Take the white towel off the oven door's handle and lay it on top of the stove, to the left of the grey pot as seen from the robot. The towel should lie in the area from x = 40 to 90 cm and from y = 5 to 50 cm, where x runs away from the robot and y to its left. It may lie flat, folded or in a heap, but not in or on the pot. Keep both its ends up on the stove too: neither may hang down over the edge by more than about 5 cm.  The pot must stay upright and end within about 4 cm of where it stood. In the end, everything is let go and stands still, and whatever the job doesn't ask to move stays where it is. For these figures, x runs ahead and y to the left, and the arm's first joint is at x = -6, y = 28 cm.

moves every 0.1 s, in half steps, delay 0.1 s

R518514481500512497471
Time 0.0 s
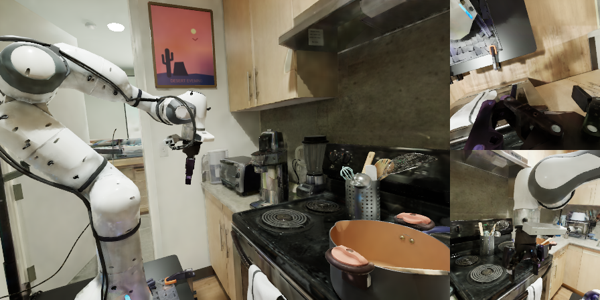C506 R458552468481598506489492599088e387464380

R537528461501522496471
R552534449499530494474
R562540437501534493484
R564540431500538490494
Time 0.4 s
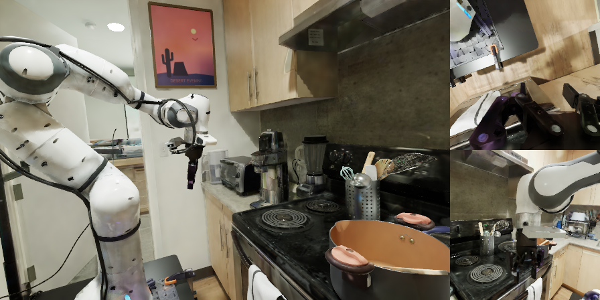C506 R463556463481598508500492600058e386464381

R563538433499536489500
R563538430500538487500
R564538428500538487500
R560536430499536489500
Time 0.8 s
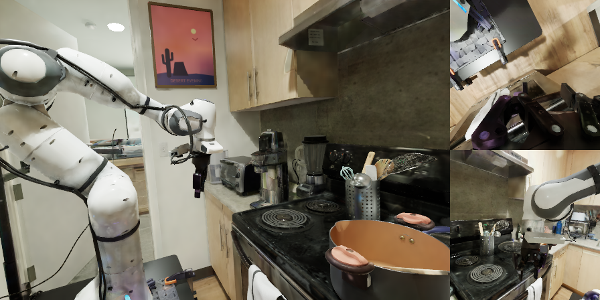C506 R472563455486598511517491598058e385465383

R561536429499536489500
R564538428497538487500
R561536431497536487500
R563538430498538490500
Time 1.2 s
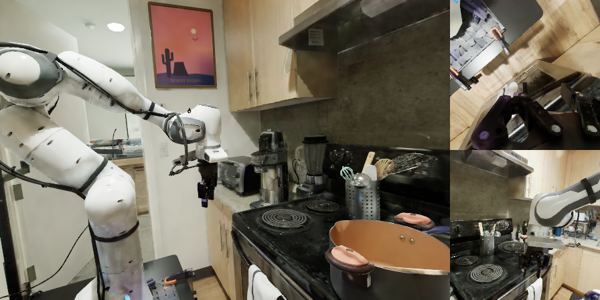C506 R480569446492599513533490594058e383465385

R564538428498538490500
R561538431498536490500
R563542433498536493500
R564544431498538493500
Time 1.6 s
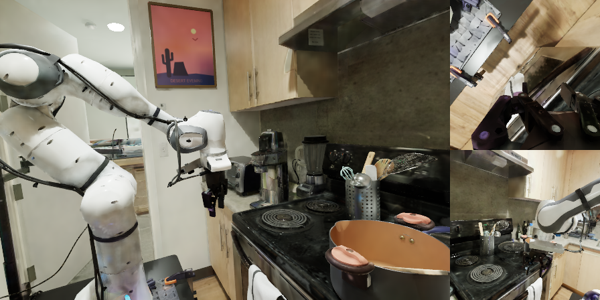C506 R488574437499599515549488586058e385464389

R562544434497536495500
R563546433497536495500
R566546432497536495500
R563544435497536495500
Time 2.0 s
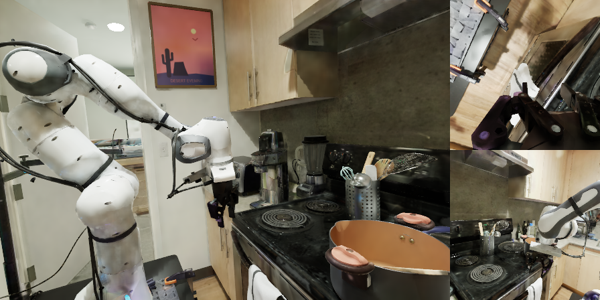C506 R497580428505599514563486576058e390462393

R563548435498536496500
R564552434498538496500
R562550437498534496500e592478526
R562556437498536496500
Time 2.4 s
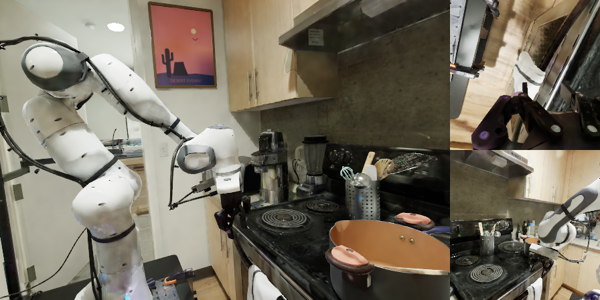C506 R505586419511599513575483564058e400458397

R564558441499536494500
R561556451501536496500
R556564466501534496500
R552564478503532497500
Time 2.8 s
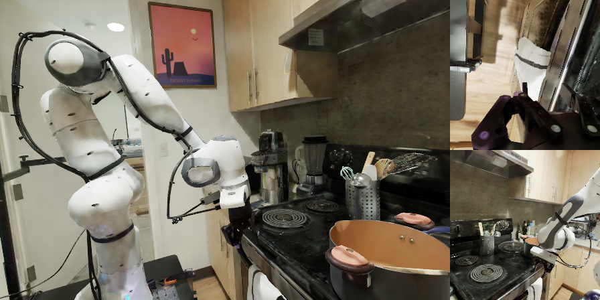C506 R512594410516598510584481551058e413456399

R547562487503530497500
R540556492503526497500
R535544495503522500500
R528536500503514500500
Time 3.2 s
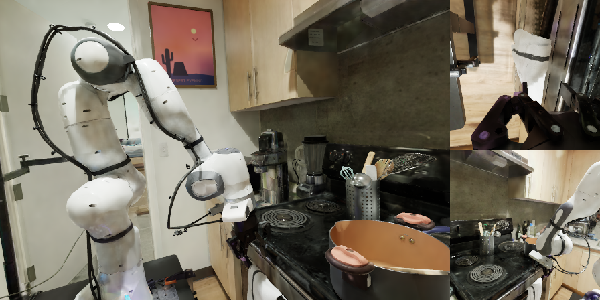C506 R516602408519598508589480541058e426456399

R526528503503510500500
R522524505501506498500
R519522505
R519522505
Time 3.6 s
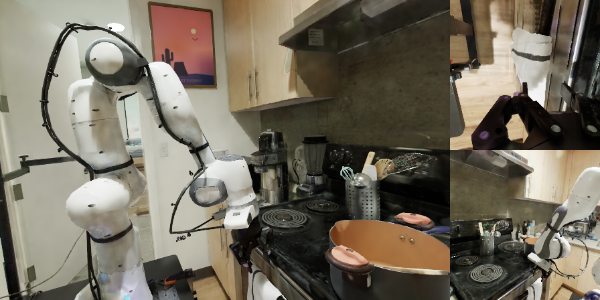C506 R518606408519598508590480538058e433457398

R519522502
R519520502
R517514501
R516510503
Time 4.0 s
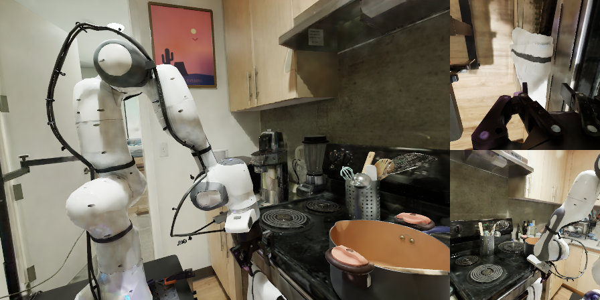C506 R518609408519598508590480538058e437457398

R516504503
R514502501
R514500501
R513500500
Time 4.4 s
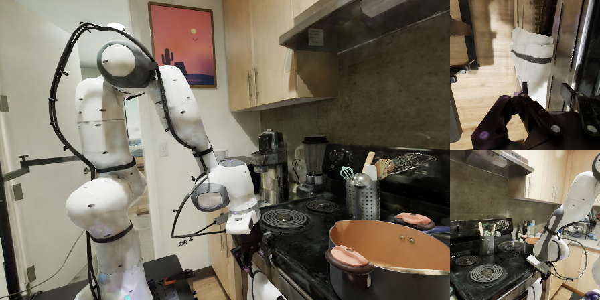C506 R519609408519598508590480538058e439458398

R510500500
R507502501
R504502501
hold
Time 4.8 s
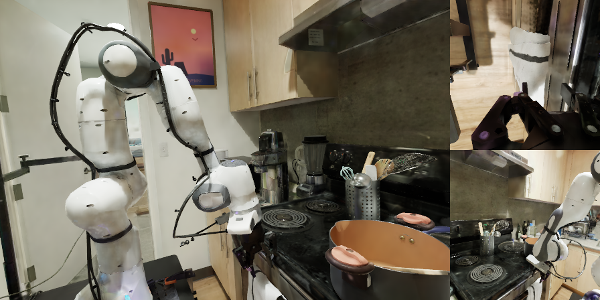C506 R520609408519598508591479537058e439458398

hold
hold
hold
hold
R498518499
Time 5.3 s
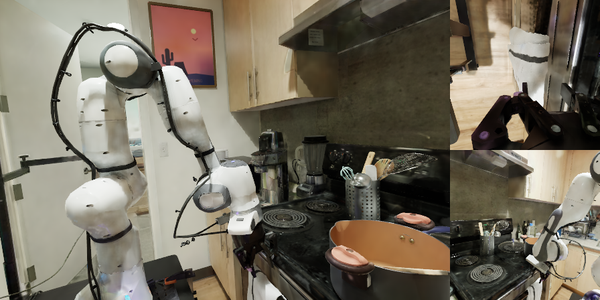C506 R520609408519598508591479537058e441458398

R500534497
R497538497
R498544499
R503540500
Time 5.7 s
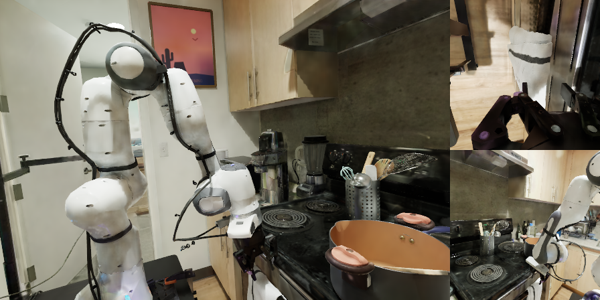C506 R520613408520598507591479536058e445460397

R507536501
R507530501
R508528499500496500500
R507520498
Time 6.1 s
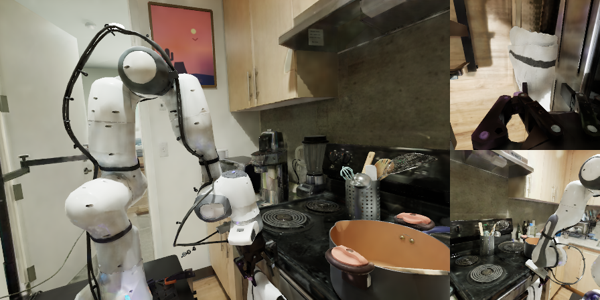C506 R520618409520598508591479536058e451462396

R505520497
R505520497
R504516498
R503512497
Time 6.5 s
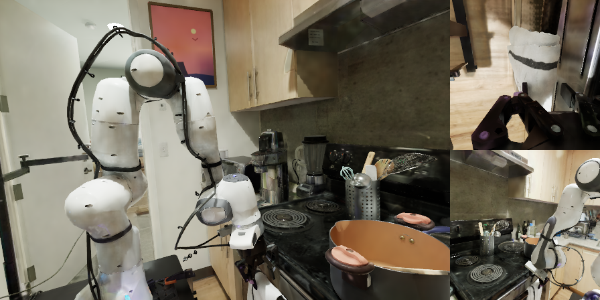C506 R521620409520598508591479536058e455463396

R503510497
R501506496499496502460
R501504496499496502460
R501502496499496502460
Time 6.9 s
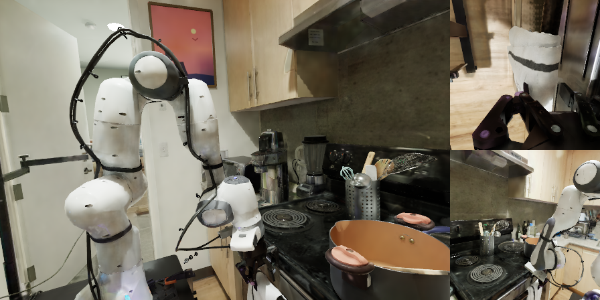C506 R521621409519598508591479536045e456464396

R499502494499496502460
R501500496499498502460
R501500496500498500460
R501500496500500500460
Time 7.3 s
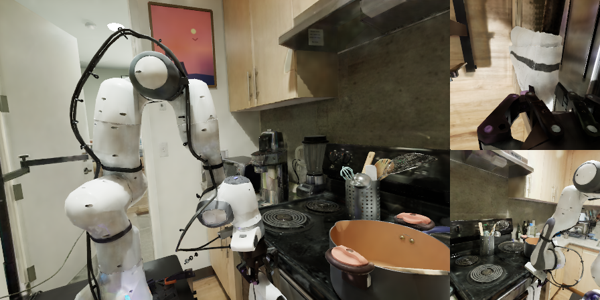C506 R521621409519598508590479538040e456464396

R501500496
R501500496
R501500496
R501500496
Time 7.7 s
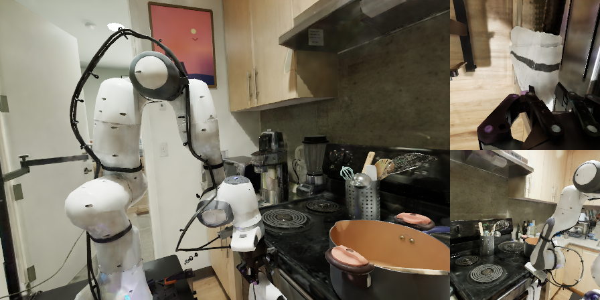C506 R521621409519598508590479538040e456464396

R501500496
R501500496
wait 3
R500486497
R500472497500498500490
R498438499
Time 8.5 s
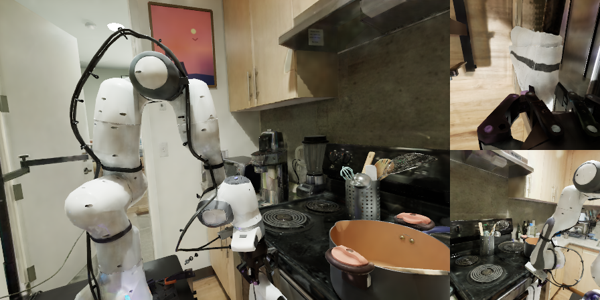C506 R521621409519598508590479538040e454463396

R498406499501496496490
R496362502501496496490
R491332505501494493490
R494354508498496490490
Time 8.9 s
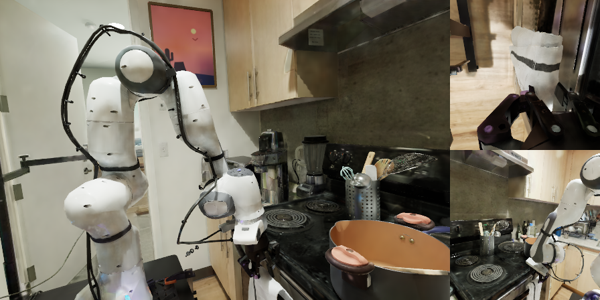C506 R522611408516598511590481538040e443460397

R490342512496496489490
R476344517496496492490
R465340523497498495490
R463332529497500495490
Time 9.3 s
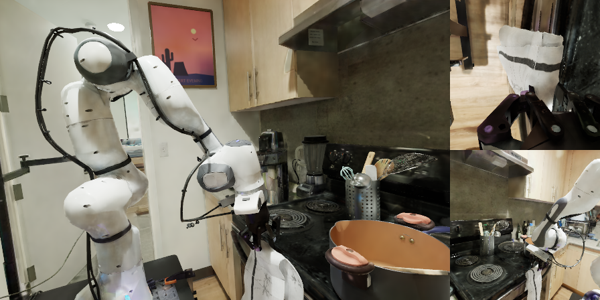C506 R524589411520597513588476541040e419457401

R461330541497500495490e301540541
R461334551494500495490e322548538
R459340560494500495490
R459348562494502495490
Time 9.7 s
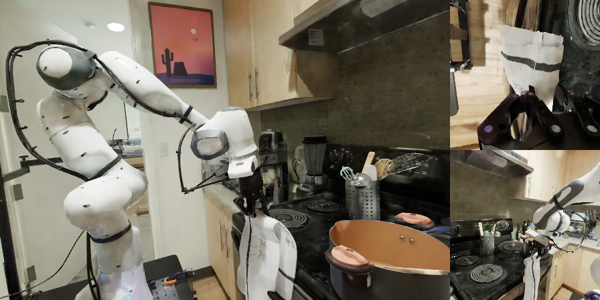C506 R521565419522597514586474544040e397460405

R460354565495504496490
R460358568495504496490
R462360572494504498490
R465360572494502498490
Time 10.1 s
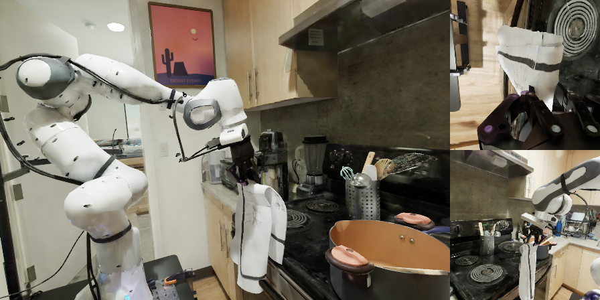C506 R517543430524596516585472545040e384466407

R466360570494504498490
R467362569494504498490
R468362567494504498490
R470364568493504499490
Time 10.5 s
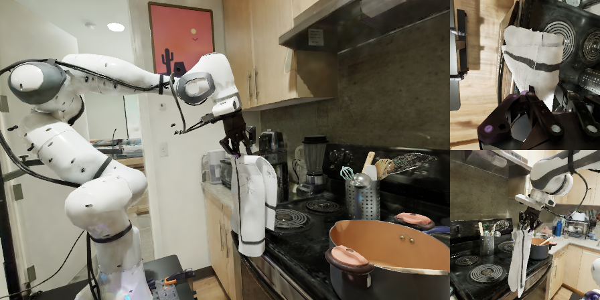C506 R514522442525595517583470547039e379468407

R473378558493506499490
R477394551492508501490
R486434530493508502490
R495466512492508504490
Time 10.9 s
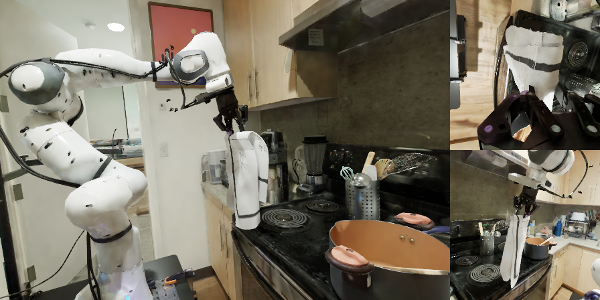C506 R510505452526595518582468548039e379468408

R501492498492510504490
R502502491492510504490
R500504490493510502490
R500502490493510502490
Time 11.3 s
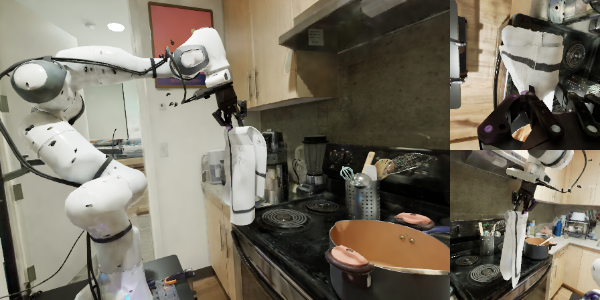C506 R510504452525595517582470548039e380467408

R498498493494508501490
R497498497497504500490
hold
hold
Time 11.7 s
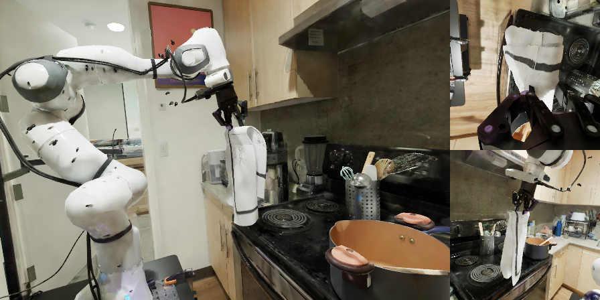C506 R510504451526596514584471546039e381467408

hold
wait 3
R516502508
R533502519
R559502535
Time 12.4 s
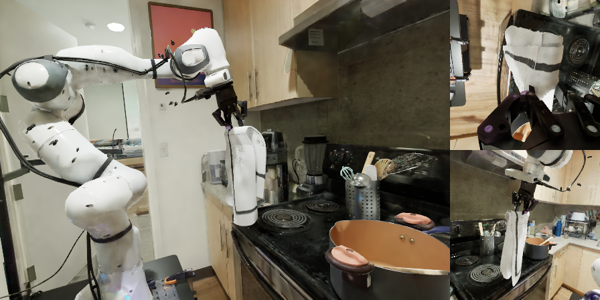C506 R510504452525596514584471546039e383466407

R582500549
R584500548
R593506550
R596508550
